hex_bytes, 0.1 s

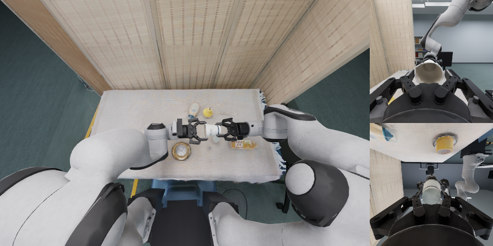R 184 642 224, -100 -1 -4, 4 1 -100, 53. L 113 637 218, 100 0 4, 4 0 -100, 85. Camera 875, -1 92 38, 100 1 0

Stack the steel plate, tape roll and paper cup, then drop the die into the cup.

800800800800800800DA97FF7FF805800800800787
